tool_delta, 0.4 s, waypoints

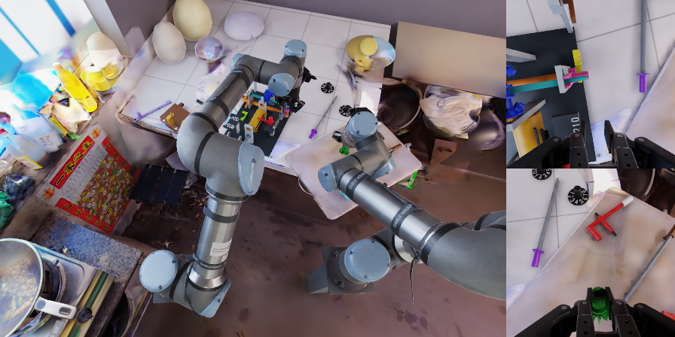R 355 916 588, 17 91 37, 90 0 -43, 20. L 128 926 761, 0 100 -4, 81 -2 -58, 28. Camera 1068, -2 89 47, 100 2 0

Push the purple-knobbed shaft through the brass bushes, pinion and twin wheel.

R500500500500500500480 L549618573500500493499
